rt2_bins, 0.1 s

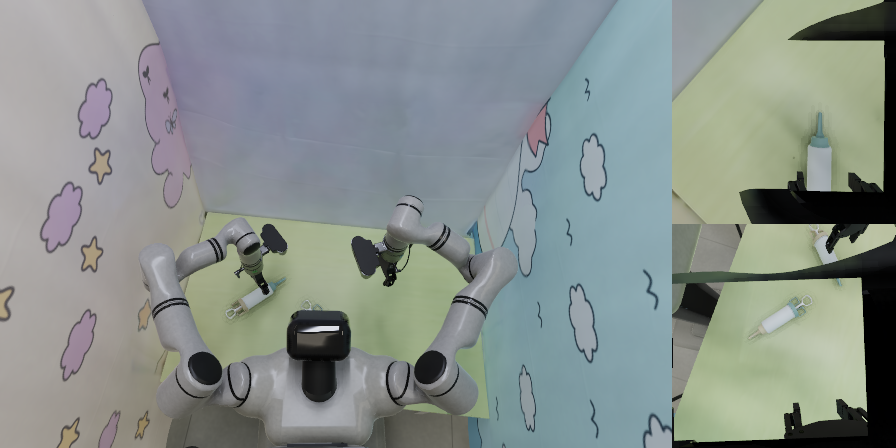R 308 -172 276, 0 2 -100, 96 28 1, 51. L 342 199 105, 1 3 -100, -80 -61 -2, 62. Camera -95 -13 1316, 47 -2 -88, -1 -100 2

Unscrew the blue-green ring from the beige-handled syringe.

0 127 129 129 126 129 129 47 126 128 128 128 130 127 0
